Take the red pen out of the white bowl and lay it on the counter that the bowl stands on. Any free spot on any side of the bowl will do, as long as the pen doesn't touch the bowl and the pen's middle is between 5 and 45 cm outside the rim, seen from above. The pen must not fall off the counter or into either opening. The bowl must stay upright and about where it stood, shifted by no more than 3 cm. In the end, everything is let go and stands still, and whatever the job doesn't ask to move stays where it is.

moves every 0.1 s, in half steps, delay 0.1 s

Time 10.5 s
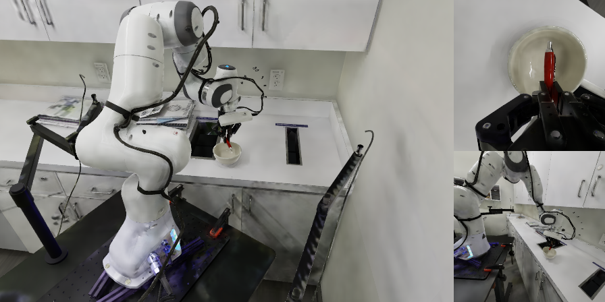C538 R496699527499600503406500465013e457554450

hold
R532502501497500499490
R561504498493500497490
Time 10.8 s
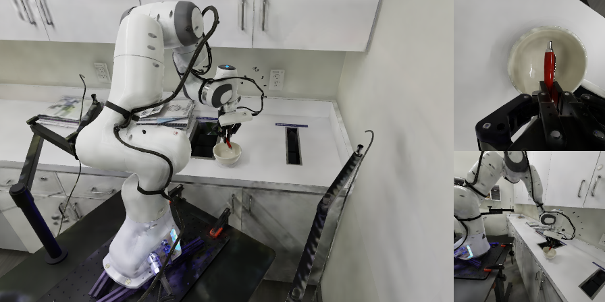C538 R496699527499600503406500465013e457554450

R567504496491500497490
R580506495486500497490
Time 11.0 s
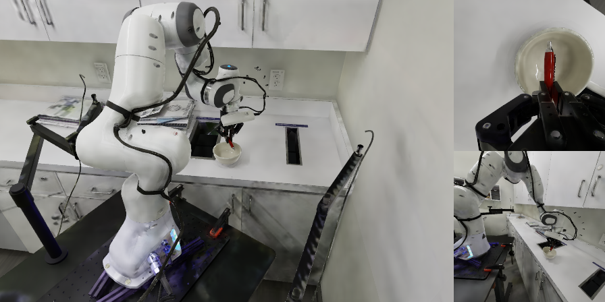C538 R500699527500600503406501465013e458555451

R583508495482500495490
R592510497480500494490
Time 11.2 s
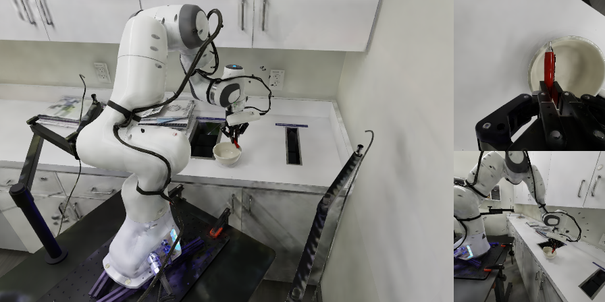C538 R506699527501600500406501465013e460557452

R567508499483500497490
R568516501483500497490
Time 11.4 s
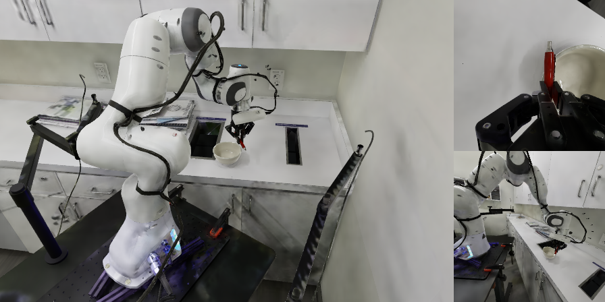C538 R514700526503600495406501465013e462560453

R572522500483500497490
R584528500481500496490
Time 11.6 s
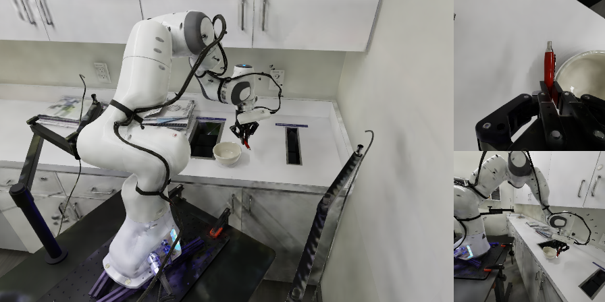C538 R517701526504600493406501465013e464562454

R567522499483500497490
R560538501488500496490
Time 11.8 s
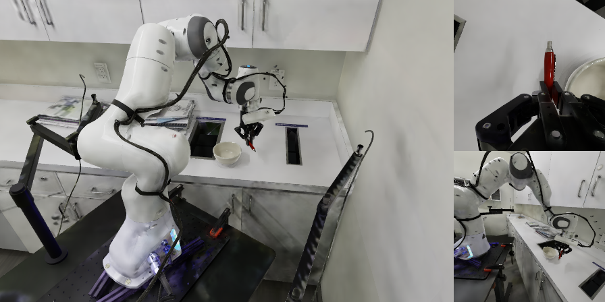C538 R524703526505599488406500465013e466567456

R554552502489500498490
R554560502492500498490
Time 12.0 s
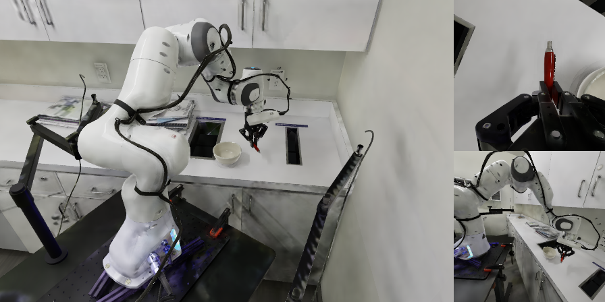C538 R527706526506599487406501465013e468570457

R544564502493500500490
R534566504493498500490
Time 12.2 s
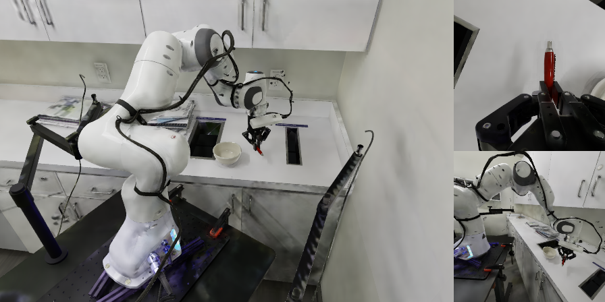C538 R532711525506599486406501466013e471576459

R518554505
R506542508
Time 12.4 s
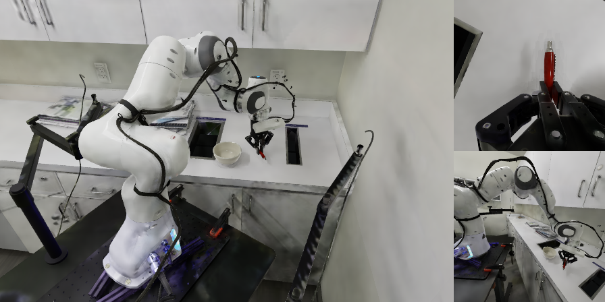C538 R535717525507599485406501466013e472580460

R501524509
R498512508
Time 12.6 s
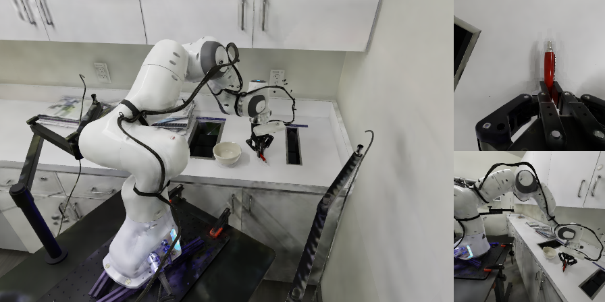C538 R535719525507598484406501465013e473583460

R499504506
R498500504
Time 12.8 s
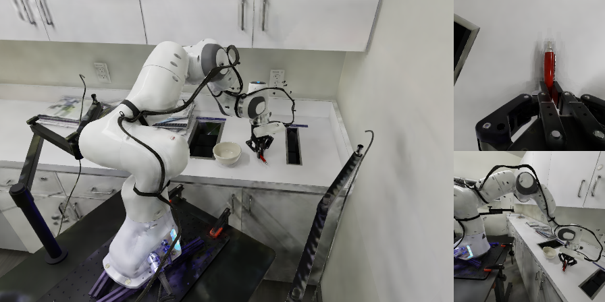C538 R535721525507598484406501465013e473584461

hold
R497498502
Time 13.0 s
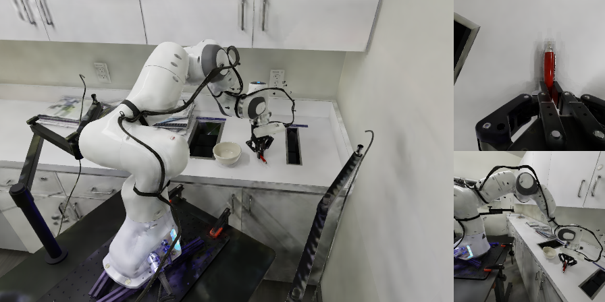C538 R535721526507598484406501465013e473585461

R496498501
R496496501
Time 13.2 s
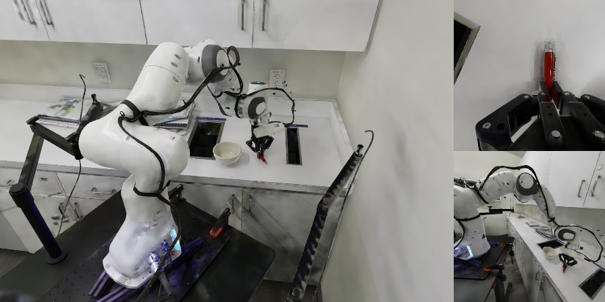C538 R535721526507598484406501465013e473585461

R497496499
hold
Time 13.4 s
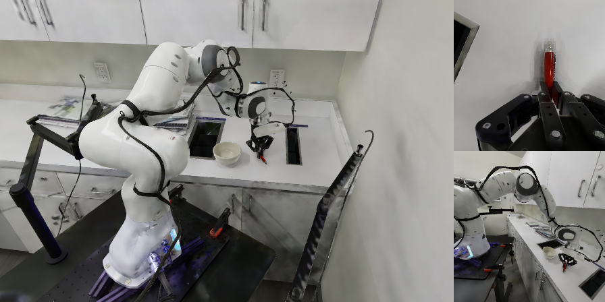C538 R535721526507598484406501465013e473585461

R500498500501500502520
R500500500501500502520
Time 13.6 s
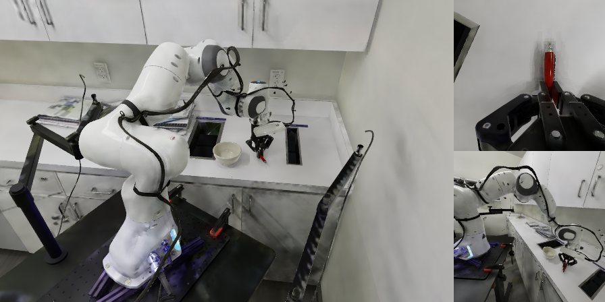C538 R535721526506598483406500465013e473585461

R499500498500500500519
R499500498500500500511
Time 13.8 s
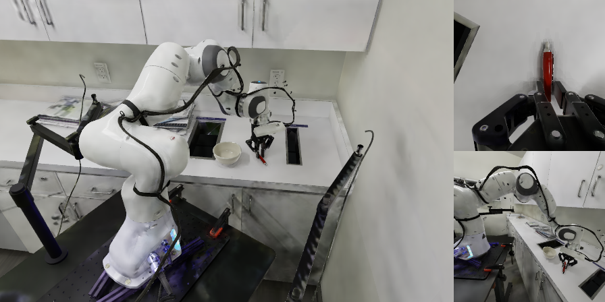C538 R535721526506598483406500465030e473585461

hold
hold
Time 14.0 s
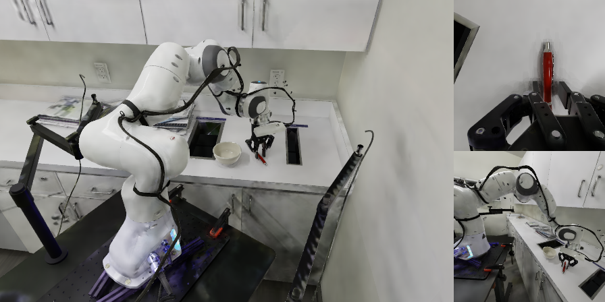C538 R535721526506598483406500465033e473585461

hold
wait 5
R499480498500500500516
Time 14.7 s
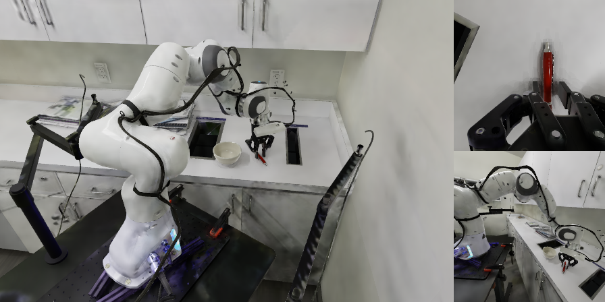C538 R535721526506598483406500465033e473585461

R498458497500500500516
R498424489500500500533
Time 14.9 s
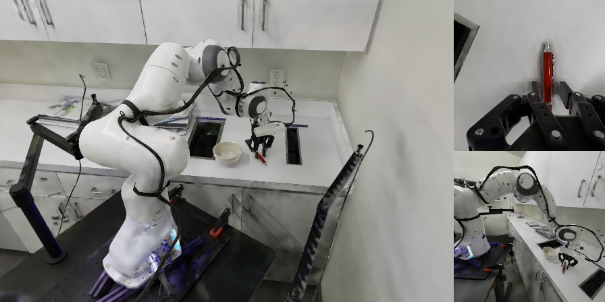C538 R535720526506598484406500465044e473584461

R496392479500500500524
R491372458498500501537
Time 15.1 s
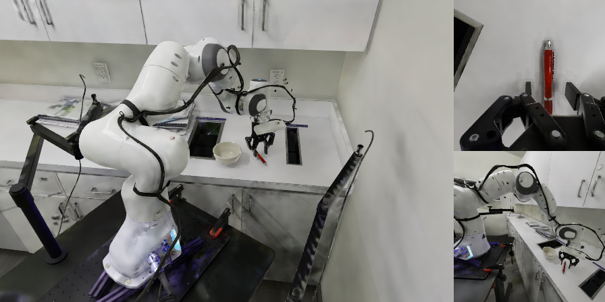C538 R535717527506599484406500465056e473582460

R486362439498500501528
R483396442498498501519
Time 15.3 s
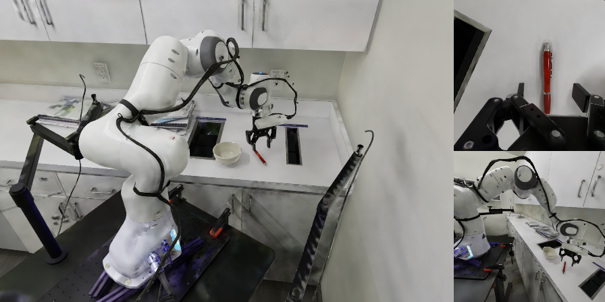C538 R536706526507599485406501466078e472574458

R481434450497498502511
R482468462
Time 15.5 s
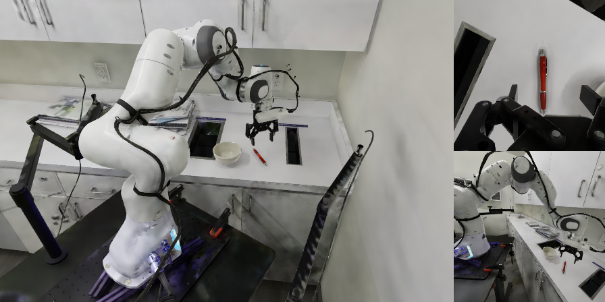C538 R535700523506599485406501466088e471569456

R487488470
R492494477
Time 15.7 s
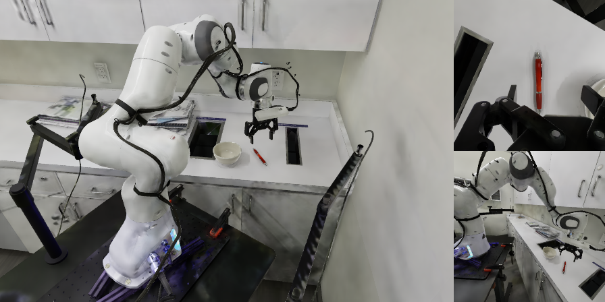C538 R534699522505599484406500466088e471567455

R494492480
R498488487
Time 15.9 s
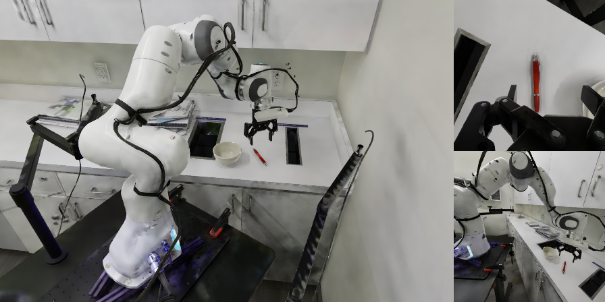C538 R534700521505598483406499466088e471566455

R500486493
R501490497
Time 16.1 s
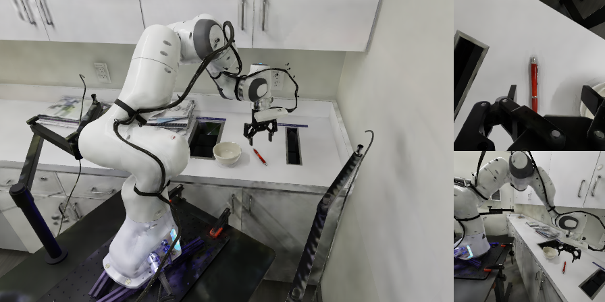C538 R534699520505598483406499465088e470566454

R500496500
hold
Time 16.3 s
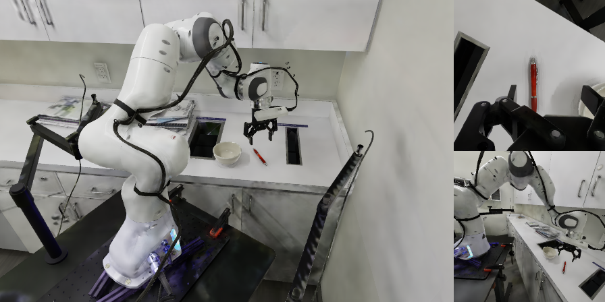C538 R534698519505598483406499465088e470565454

R502504503
R503504505
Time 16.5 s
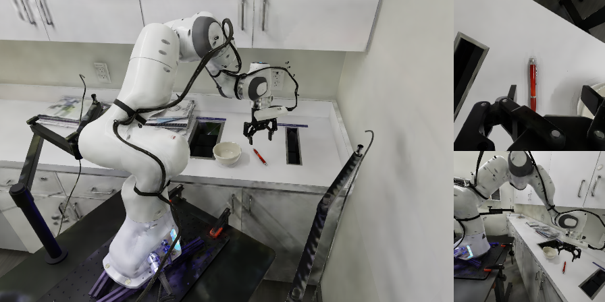C538 R533698519505598483406499465088e470564454

R503504505
R503504505
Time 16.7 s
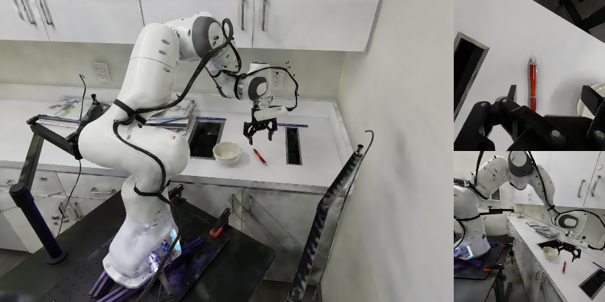C538 R533698519505598483406499465088e470564454

R502504503
R502504503
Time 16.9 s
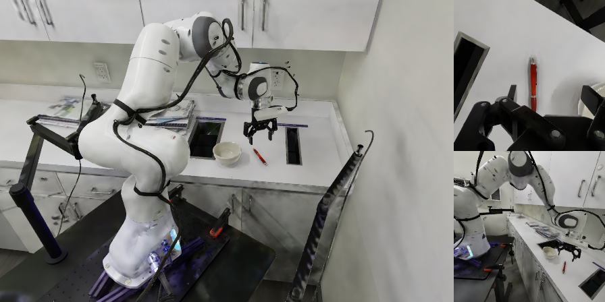C538 R533698519506598483406499465088e470564454

R501504502
R501504502
R501504502
R501504502
R501504502
R501504502
hold
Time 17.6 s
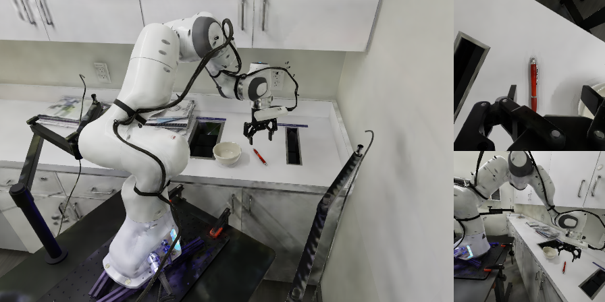C538 R534698519506598483406500465088e470564454

hold
hold
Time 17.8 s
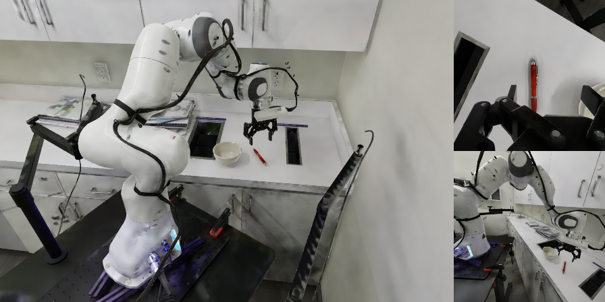C538 R534698519506598483406500465088e470565454

hold
hold
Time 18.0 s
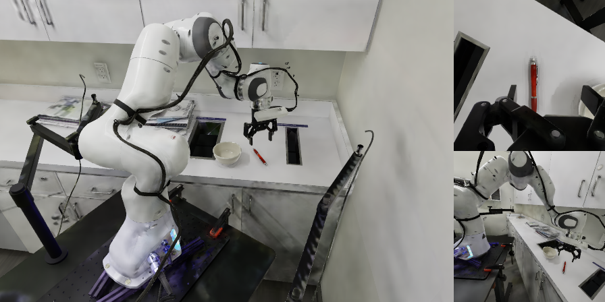C538 R534698519506598483406500465088e470565454

hold
hold
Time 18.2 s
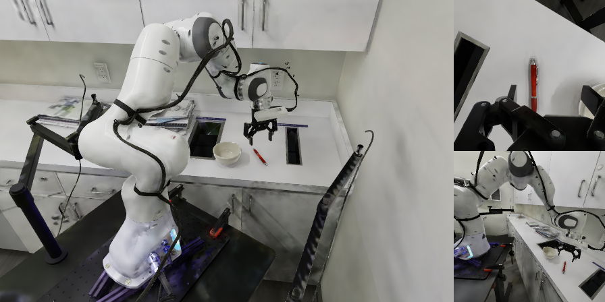C538 R534698519506598483406500465088e470565454

done
